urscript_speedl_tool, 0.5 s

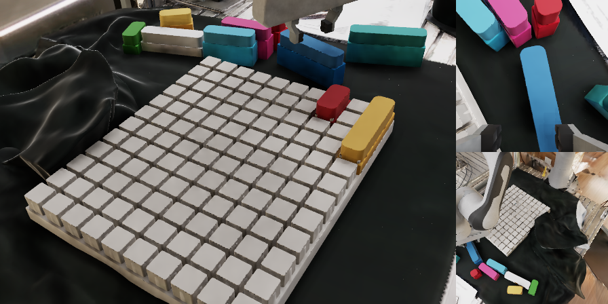R 112 332 675, -1 100 2, 88 0 48, 45. Camera 425, -4 65 76, 100 6 0

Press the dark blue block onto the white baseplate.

speedl(in_tool([0.024, 0.013, 0.003, 0.01, 0.00, -0.20]), a=5)
rq_move(105)
